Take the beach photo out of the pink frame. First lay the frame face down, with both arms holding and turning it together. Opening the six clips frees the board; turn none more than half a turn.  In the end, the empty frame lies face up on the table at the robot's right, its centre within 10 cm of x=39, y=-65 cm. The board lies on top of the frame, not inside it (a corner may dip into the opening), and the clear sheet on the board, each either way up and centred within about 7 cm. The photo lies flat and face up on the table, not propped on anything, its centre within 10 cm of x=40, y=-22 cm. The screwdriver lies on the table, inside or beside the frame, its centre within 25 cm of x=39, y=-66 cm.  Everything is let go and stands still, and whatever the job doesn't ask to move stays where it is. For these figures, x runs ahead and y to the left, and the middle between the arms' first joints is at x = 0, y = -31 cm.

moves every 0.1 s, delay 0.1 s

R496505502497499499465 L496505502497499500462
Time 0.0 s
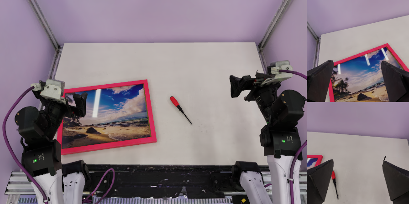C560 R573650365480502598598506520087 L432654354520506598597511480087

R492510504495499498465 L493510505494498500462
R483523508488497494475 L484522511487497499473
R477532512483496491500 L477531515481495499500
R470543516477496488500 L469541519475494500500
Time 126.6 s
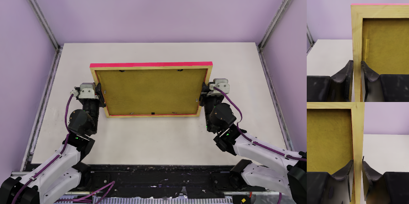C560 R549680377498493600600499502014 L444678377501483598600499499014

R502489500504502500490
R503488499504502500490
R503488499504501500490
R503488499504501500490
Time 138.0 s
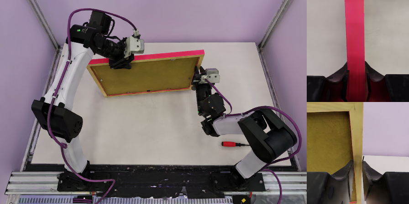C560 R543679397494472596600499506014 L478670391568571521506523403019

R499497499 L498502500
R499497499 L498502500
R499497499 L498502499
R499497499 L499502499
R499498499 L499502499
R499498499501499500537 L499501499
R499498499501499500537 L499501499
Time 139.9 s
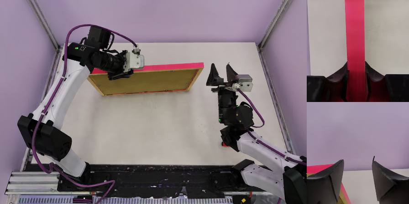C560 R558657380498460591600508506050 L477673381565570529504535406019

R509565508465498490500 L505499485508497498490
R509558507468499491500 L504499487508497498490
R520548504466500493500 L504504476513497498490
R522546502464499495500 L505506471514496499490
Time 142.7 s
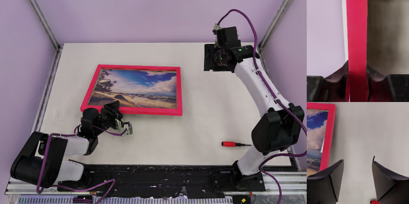C560 R553686401492578562600506506050 L460719376562532572497592462021

R481540477477505493500 L497485506506497494490
R485538477478506492500 L497484506505497494490
R484536478478506491500 L497484506505497495490
R489533480480506490500 L497484506505497495490
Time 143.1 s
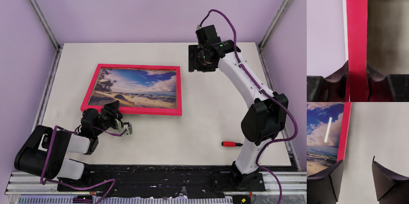C560 R542690402490582556600508506050 L460719376562531572498593462021

R484537479479505490500 L498484506505497495490
R482540476477505489500 L498484506505497495490
R490536477479505489500 L498486505505498496490
R489538478479505489500 L498489504504498497490
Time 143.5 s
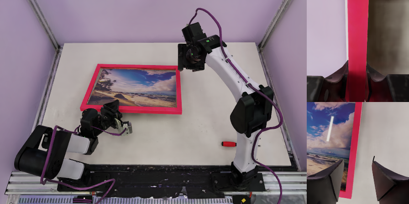C560 R529693405489585552599510506050 L460717376562528574501593464020

R492541476479505488500 L498493503503499499490
R498536477481505488500 L500496502
R502541479482504487500 L500498501
R508543477482504487500
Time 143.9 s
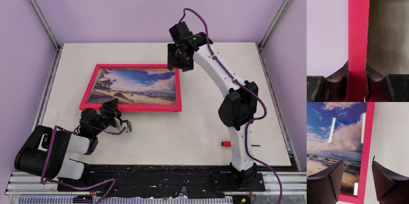C560 R522696406489587548599510505050 L460716377561525575503594465020

R510542480483504487500
R513542481484504487500
R516540480485503487500
R517537480486503487500
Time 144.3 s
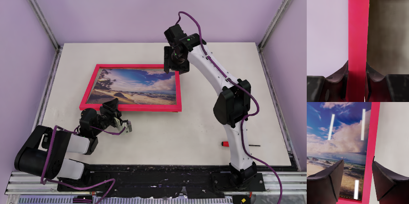C560 R519702407490589544599510504050 L460716377561525575503594465020

R518534480487503488500
R518536481487503488500
R518538482487503488500
R518541482486503488500
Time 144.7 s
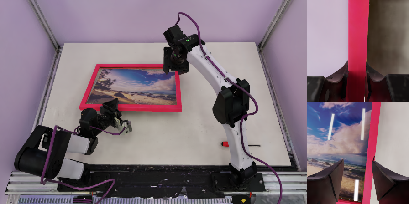C560 R519702408489589545599510504050 L460716377561525575503594465020

R519542480486503487500
R519540478486503487500
R520537477486502487500
R520535477486503487500
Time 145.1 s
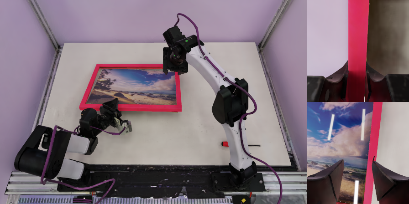C560 R519704409490589545599510504050 L460716377561525575503594466020

R521534477486503487500
R520534476486502487500
R520532477486502488500
R517524478488502490500
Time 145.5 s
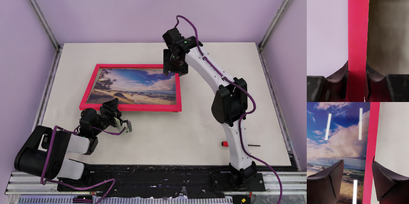C560 R520708408493590542600506502050 L460716377561525575503594466020

R513512482491501493500
R509502486494501496500
R505498490496500498500
R503497493
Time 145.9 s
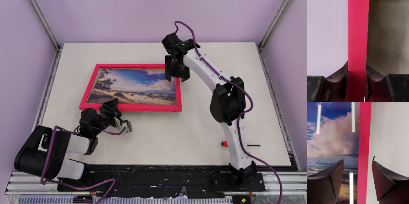C560 R523713404500594535600499501050 L460716377561525575503594466019

R500496497
R499496500
R498496501
R498495502
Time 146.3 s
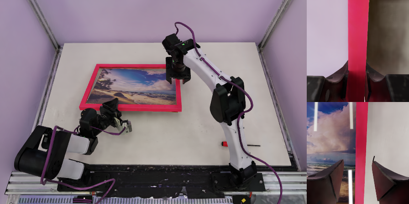C560 R524714402502595532600498500050 L460716377561525575503594466019

R498496502
R498496502
R498496502
R498496502
R498496502
R498496502
R498496502
R498496502
R498496502
R499496501
R499496501
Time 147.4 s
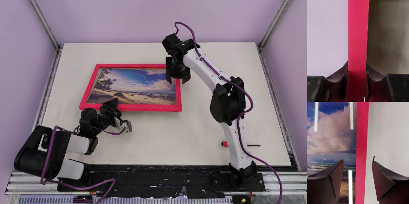C560 R524714403501594533600499501050 L460715377561525575503594466019

R499497501
R501498500
R502500500501501500500
R504504500
R507509499500502499500
R508516498499502498500
R508520499499502498500
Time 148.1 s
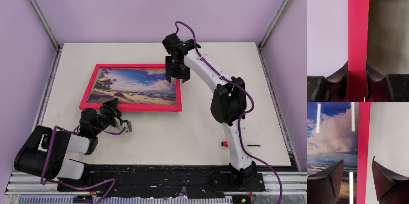C560 R524713403500594535600500501050 L460715377561525575503594466019

R507517500499502498500
R507515501
R507513503
R507515503499502498500
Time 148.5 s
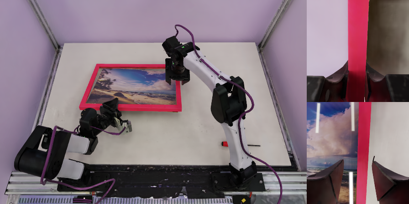C560 R523717403500594535600500501050 L460715377561525575503594466019

R508517502498502498500
R509519502498502498500
R510520501497502497500
R510522500497502497500
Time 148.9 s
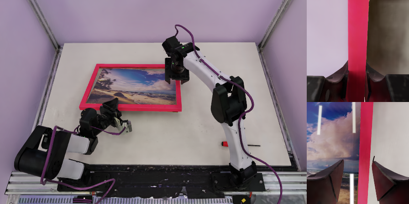C560 R523717405499593536600501500050 L460715377561525575503594466019

R510521500497502497500
R509521499496502497460
R510519498496502497460
R510519498496502496462
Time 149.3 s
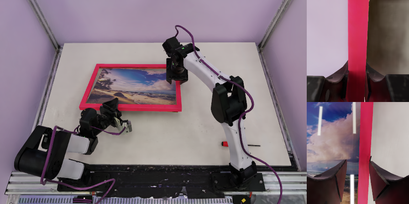C560 R523718405499593537600501500011 L460715377561525575503594466019

R510519498496502496489
R510518498496502496500
R509518498496502497500
R508517498496501497500
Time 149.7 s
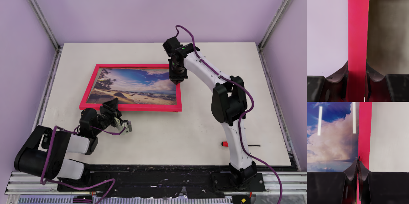C560 R524719405499593536600501500000 L460715377561525575502594466019

R505515498497501497500
R504514496497500497500
R503512495497500497500
R503510494497500498500
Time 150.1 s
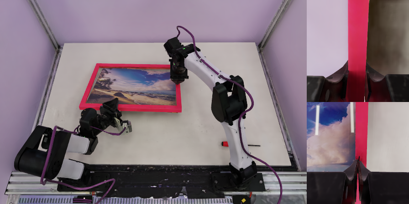C560 R525720406500593537600500499000 L460716377561526575501594466020

R502508494497500498500
R502508494496500498500
R502507494496500498500 L500498501
R502506494496500498500 L500498501
